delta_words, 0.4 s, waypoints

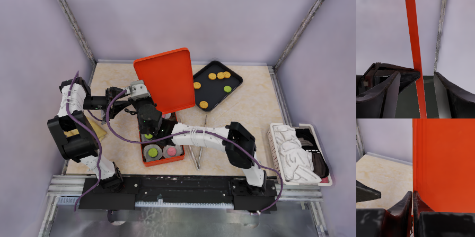R -132 620 468, -22 -6 97, 97 -13 21, 2. L -194 668 457, 91 36 21, -24 4 97, 47. Camera 932, 1 88 48, 100 -1 0

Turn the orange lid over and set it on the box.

R left 14 up 24 near 8 tipaway 3 ccw 2 tipleft 3 close 2 L right 1 up 2 away 1 tipnear 1 tipright 1 open 1
